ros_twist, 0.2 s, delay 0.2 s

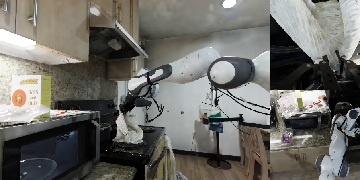R 839 -289 251, 59 -15 -79, 22 98 -2, 17. Camera 321 517 367, 47 -88 5, -88 -47 0

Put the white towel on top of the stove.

twist: {linear: {x: -0.001, y: -0.001, z: -0.003}, angular: {x: 0.00, y: 0.00, z: 0.00}}
gripper: {position: 0.000}
